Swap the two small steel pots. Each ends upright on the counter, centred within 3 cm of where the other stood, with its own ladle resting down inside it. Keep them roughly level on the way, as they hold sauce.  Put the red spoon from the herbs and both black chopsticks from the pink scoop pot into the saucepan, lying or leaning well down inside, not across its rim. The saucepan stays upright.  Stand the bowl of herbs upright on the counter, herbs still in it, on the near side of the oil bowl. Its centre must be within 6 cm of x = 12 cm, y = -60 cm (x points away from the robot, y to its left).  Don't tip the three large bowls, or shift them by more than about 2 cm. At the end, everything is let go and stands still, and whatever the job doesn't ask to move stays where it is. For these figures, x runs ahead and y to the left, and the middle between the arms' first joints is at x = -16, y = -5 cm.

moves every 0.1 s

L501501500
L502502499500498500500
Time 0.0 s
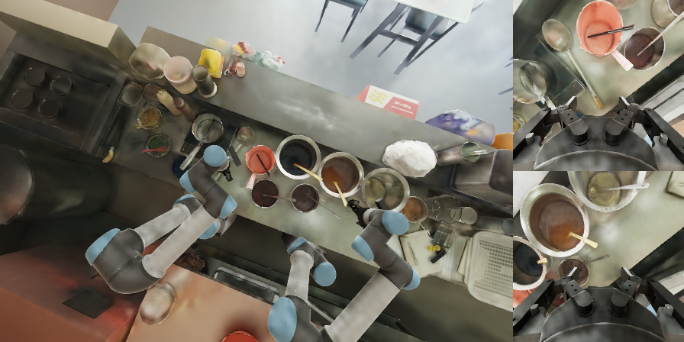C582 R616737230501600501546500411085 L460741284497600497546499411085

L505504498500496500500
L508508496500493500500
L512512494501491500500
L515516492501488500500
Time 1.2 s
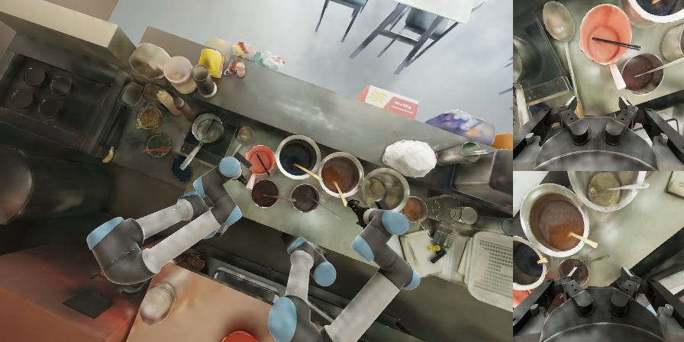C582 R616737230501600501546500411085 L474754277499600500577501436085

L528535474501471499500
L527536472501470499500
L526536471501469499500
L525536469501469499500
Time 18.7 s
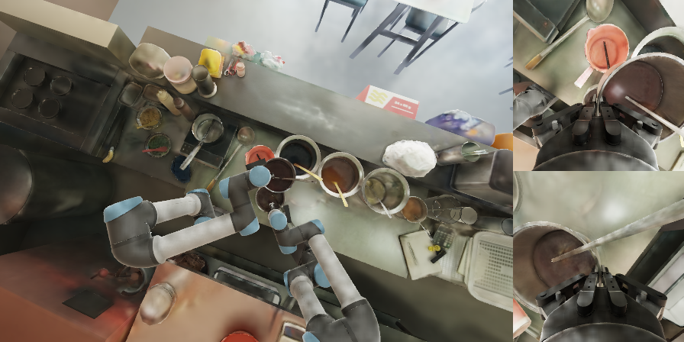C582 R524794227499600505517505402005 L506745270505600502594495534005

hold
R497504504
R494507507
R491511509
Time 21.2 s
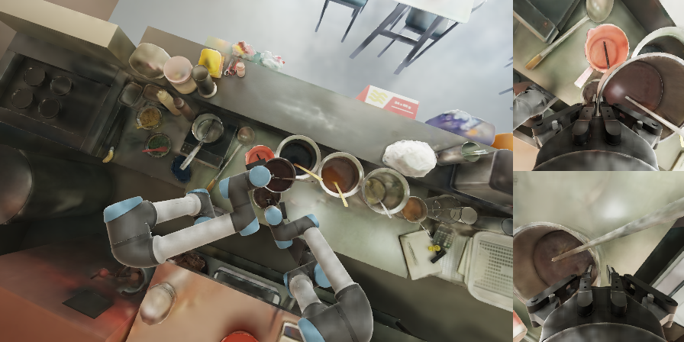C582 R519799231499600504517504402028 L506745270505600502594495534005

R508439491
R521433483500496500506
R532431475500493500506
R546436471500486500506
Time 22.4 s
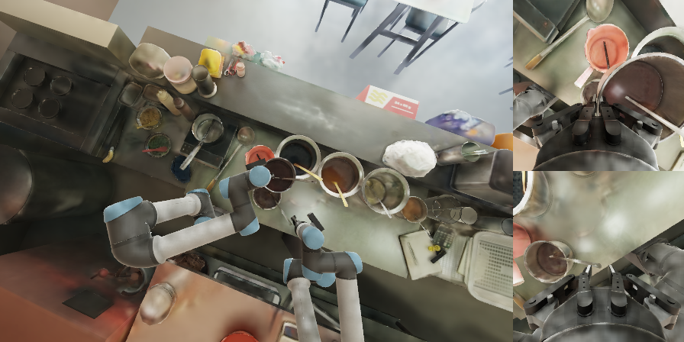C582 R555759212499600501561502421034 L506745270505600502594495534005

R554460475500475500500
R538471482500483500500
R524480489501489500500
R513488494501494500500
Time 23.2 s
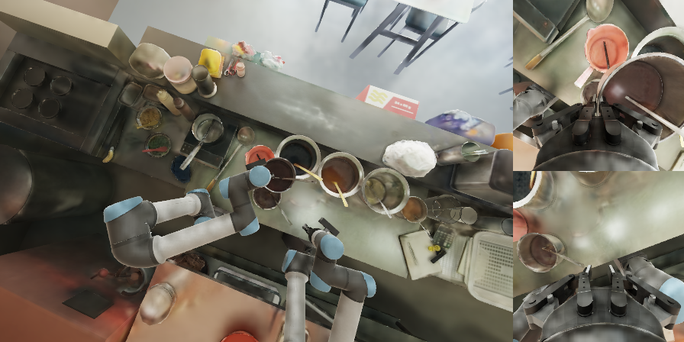C582 R567751207499600501574502433034 L506745270505600502594495534005

R500498501
hold
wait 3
L509504494500501500495
L530516477500505500495
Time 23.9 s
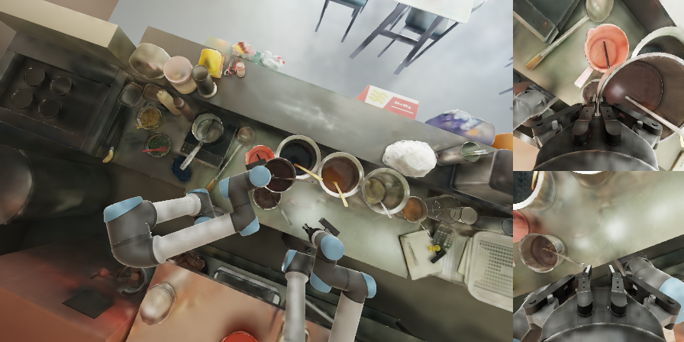C582 R567751207499600501574502433034 L507745269505600502594494534005

L555531452500510500495
L574545427500514501495
L578552412500516501495
L560542427500513501495
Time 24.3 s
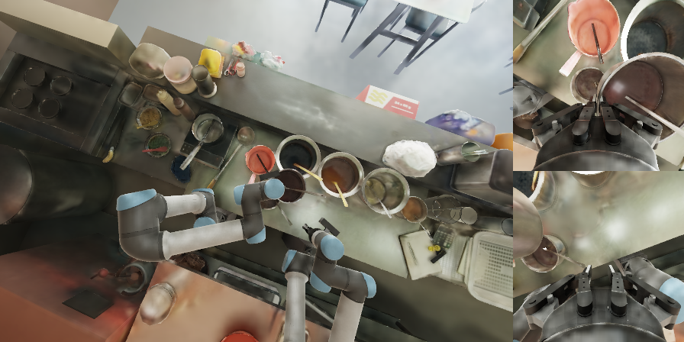C582 R566751207499600502574502433034 L522753256505600501597495525005

L544535438500510500495
L526523460500506500495
L514514475500504500495
L507508487
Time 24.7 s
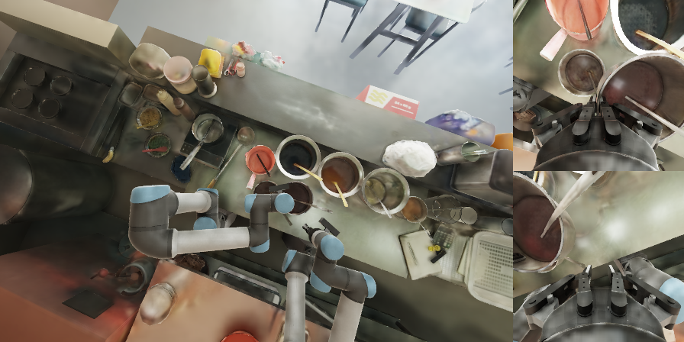C582 R566751207499600501574502433034 L531760244505600501598494518005

L503505493
L501503497
L500503498
L500502499
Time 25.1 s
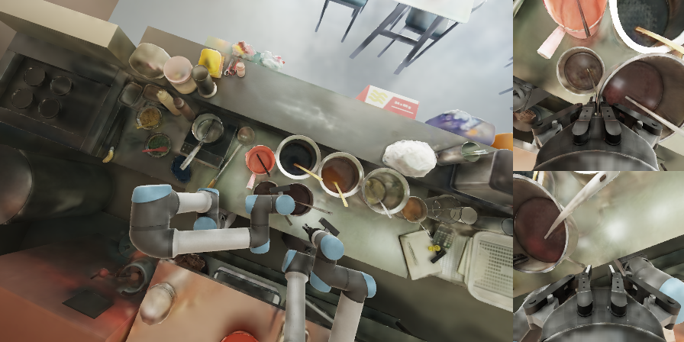C582 R566751207499600501574502433034 L531760243505600501598495517005

hold
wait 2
L506506501
L521524500
L539548500
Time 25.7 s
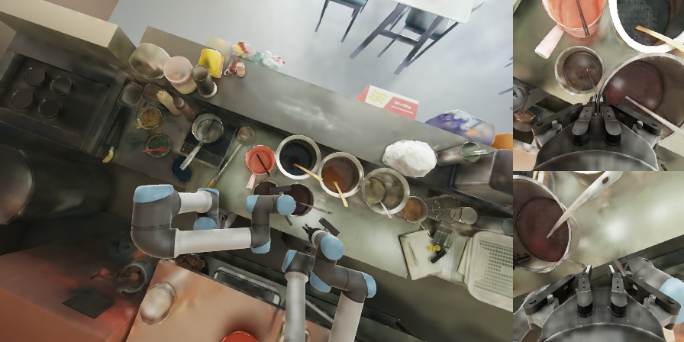C582 R566751207499600501574502433034 L533763243505600501598495517005

L554574500
L560593500
L556598500
L544585500
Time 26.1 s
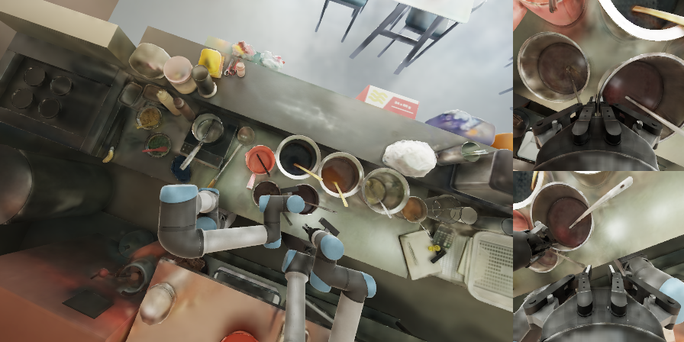C582 R566751207499600501574502433034 L547782243505600501598495517005

L528560500
L516537500
L508520500
L504509500
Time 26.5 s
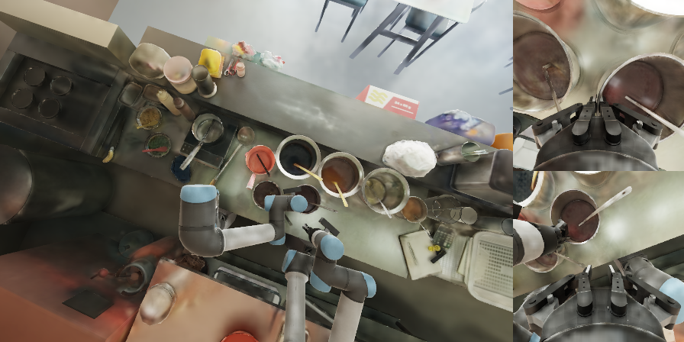C582 R566751207499600501574502433034 L552794243505600501598495517005

L502504500
hold
hold
hold
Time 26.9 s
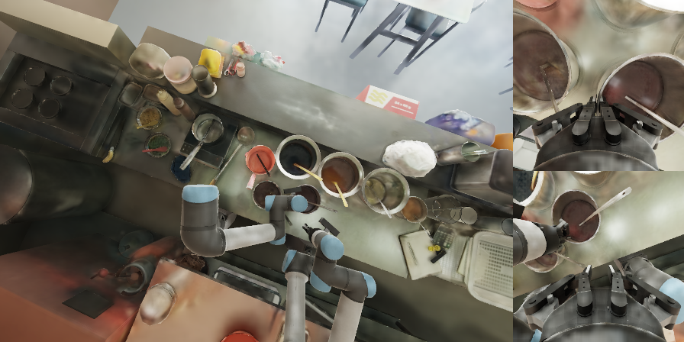C582 R566751207499600501574502433034 L552795243505600501598495517005

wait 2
L501505502
L502510504
L503516506
L503518507
L502517507
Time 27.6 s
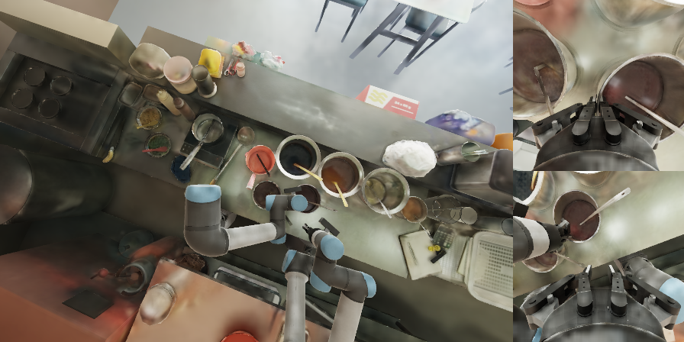C582 R566751207499600501574502433034 L553798243505600501598495517005

L501516506
L500511504500499500523
L499508503500499500523
L499504502500500500523
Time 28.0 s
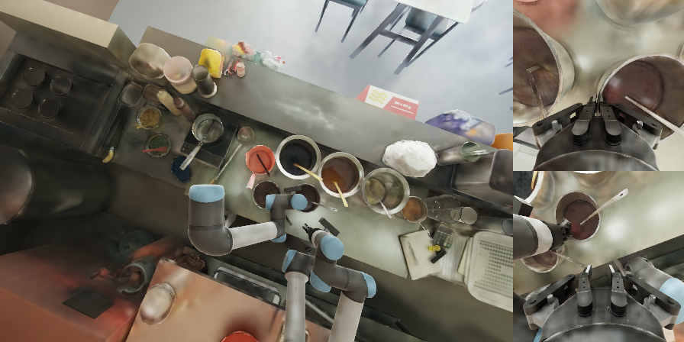C582 R566751207499600501574502433034 L553800244505600501598494517008

L499503502500500500523
L498502502500500501517
L498502502
L497502501
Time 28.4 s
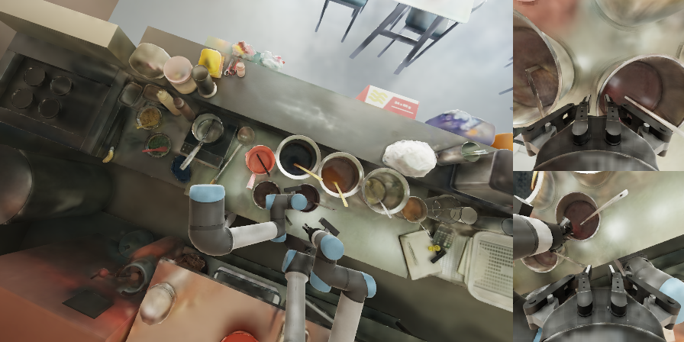C582 R566751207499600501574502433034 L553801244505600501598494517028

L498501501
hold
hold
hold
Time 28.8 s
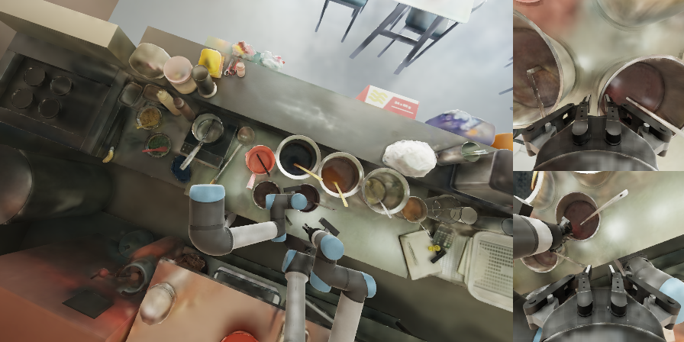C582 R566751207499600501574502433034 L553801245504600501598495517028

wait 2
L501485500
L501471500
L492454508503496501506
L483441516506493502506
